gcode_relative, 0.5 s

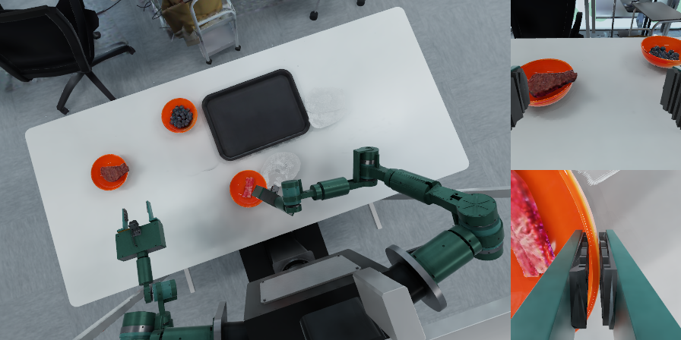R 262 19 67, 23 22 -95, -68 -66 -32, 7. L 362 469 218, 93 -1 -36, -1 -100 0, 80. Camera 247 59 1296, 10 -3 -99, -32 -95 0

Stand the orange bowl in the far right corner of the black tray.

T1 G91 G1 X0.7 Y-0.6 Z79.4 A0.0 B0.0 C0.0 S0.0
